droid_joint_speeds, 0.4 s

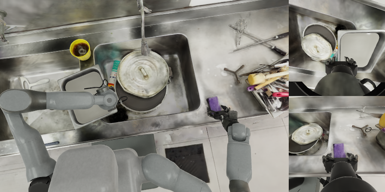R joints 17 -38 -78 100 68 -21 -27, 244 -645 15, 56 1 -83, 0 -100 0, 89. L joints 133 80 -95 -108 6 23 73, 426 -18 98, 36 10 -93, -27 96 0, 49. Camera 111 -193 1292, 20 -3 -98, -15 -99 0

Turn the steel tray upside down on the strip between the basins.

[-0.02, -0.02, 0.05, 0.01, 0.00, -0.03, -0.03, 0.00, 0.01, 0.00, 0.02, 0.01, 0.02, 0.00, -0.02, 0.47]
